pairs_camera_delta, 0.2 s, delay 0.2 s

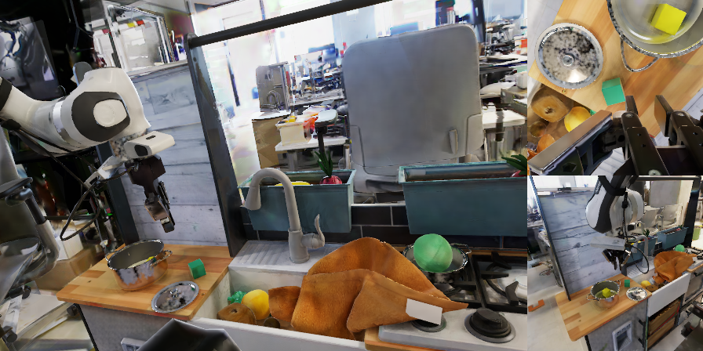R -216 110 757, 27 91 32, -21 -26 94, 24. Camera 420, -18 -94 -30

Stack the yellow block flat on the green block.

position x=-78 y=+15 z=+31 rotation rx=+2.9 ry=+16.4 rz=+10.6 grip=+19
